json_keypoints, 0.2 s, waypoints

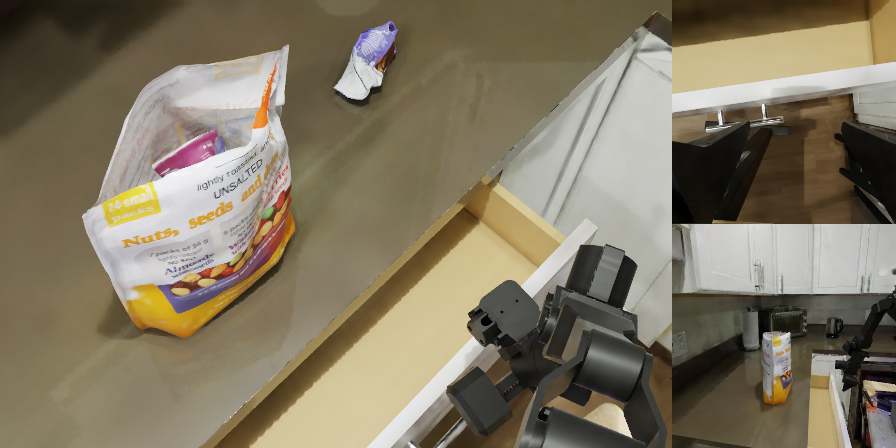R 231 -283 -24, 31 1 -95, 4 -100 1, 86. Camera 60 66 988, 37 -26 -89, -57 -82 0
{"arm": {"points": [193.8, -284.0, 89.4, 229.2, -230.1, -24.8, 233.8, -336.0, -24.2]}}

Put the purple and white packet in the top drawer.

{"arm": {"points": [174.5, -288.9, 134.2, 224.2, -251.5, 18.7, 202.3, -355.0, 24.4]}}
